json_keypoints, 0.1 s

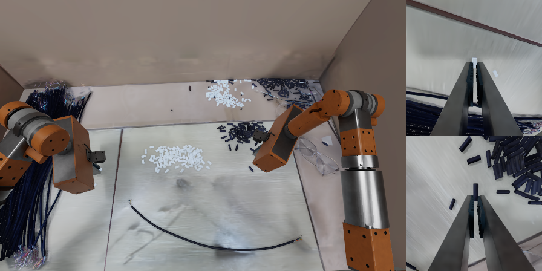R 593 -212 39, 6 16 -98, 82 -57 -4, 4. L 561 260 29, 0 0 -100, -97 -26 0, 3. Camera 379 -3 615, 43 -7 -90, -5 -100 5
{"right": {"points": [585.8, -230.9, 157.3, 583.5, -204.7, 39.6, 603.3, -218.4, 38.6]}, "left": {"points": [561.7, 260.7, 148.7, 550.0, 257.4, 28.7, 572.7, 263.5, 28.6]}}

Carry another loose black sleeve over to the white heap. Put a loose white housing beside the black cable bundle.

{"right": {"points": [580.3, -225.7, 158.0, 580.3, -199.1, 40.5, 597.1, -209.9, 39.8]}, "left": {"points": [561.7, 266.7, 145.6, 551.5, 264.3, 25.6, 571.0, 268.7, 25.6]}}
